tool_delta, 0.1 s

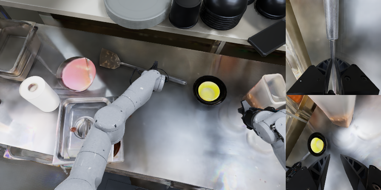R 416 869 291, 2 89 46, 46 39 -80, 29. L 51 1055 608, 3 79 61, -28 60 -75, 12. Camera 1081, 0 91 41, 100 0 0

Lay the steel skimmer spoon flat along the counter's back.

R500500500500500500501 L503503501500501500488
